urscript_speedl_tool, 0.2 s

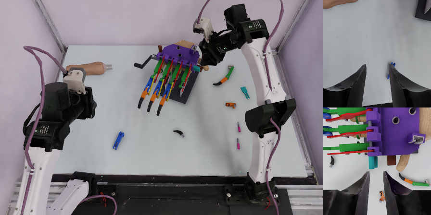R 148 680 608, -64 71 31, 41 -3 91, 21. L -258 682 422, 12 54 83, 99 -2 -13, 36. Camera 958, -1 86 51, 100 1 0

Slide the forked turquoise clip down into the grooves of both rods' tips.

speedl(in_tool([-0.113, 0.091, -0.020, -0.17, -0.22, 0.36]), a=5) # right
rq_move(193) # right
speedl(in_tool([0.000, 0.000, 0.000, 0.00, 0.00, 0.00]), a=5) # left
rq_move(149) # left
